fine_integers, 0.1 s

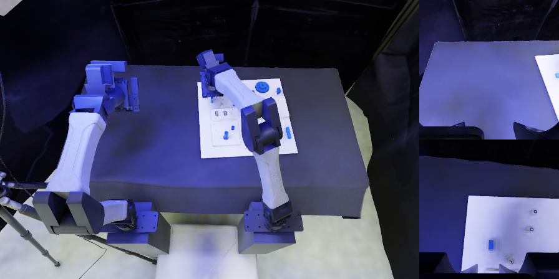R 485 -41 76, 54 5 -84, 9 -100 0, 32. L 340 247 227, 74 0 -67, -2 -100 -2, 73. Camera -162 -27 917, 47 0 -88, -1 -100 0
48464,-4086,7583,-29848,-1346,-8704,3167,33958,24735,22679,-28670,397,-12695,7346

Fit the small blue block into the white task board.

51390,-4082,7831,-29555,-454,-9851,3152,33953,24734,22665,-28682,402,-12672,7346
